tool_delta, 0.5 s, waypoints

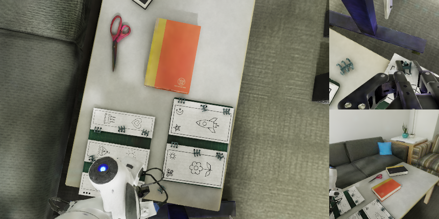R -58 928 -265, 15 88 -46, -95 1 -30, 19. Camera 965, 5 100 5, 100 -5 0

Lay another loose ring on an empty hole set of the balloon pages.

R505494491500500500523
